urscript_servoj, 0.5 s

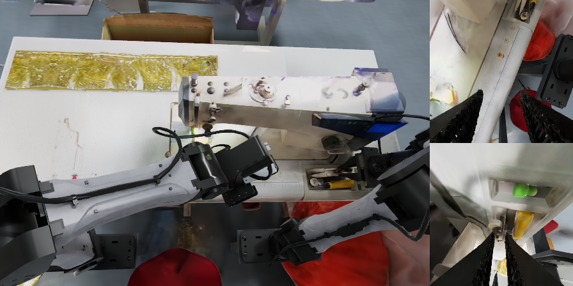R joints -59 111 69 -66 -19 24, 186 -428 25, 13 42 -90, -99 -3 -16, 20. L joints -66 93 63 -34 1 2, 151 -123 96, 17 -41 -89, -93 -36 -1, 63. Camera -2 -2 723, 36 -9 -93, -4 -100 9
servoj([-1.0278, 1.9326, 1.2128, -1.1555, -0.3349, 0.4131]) # right
rq_move(202) # right
servoj([-1.1568, 1.6207, 1.1026, -0.5882, 0.0094, 0.0303]) # left
rq_move(85) # left

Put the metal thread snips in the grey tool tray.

servoj([-1.0367, 1.9547, 1.2244, -1.1635, -0.3504, 0.4185]) # right
rq_move(255) # right
rq_move(82) # left
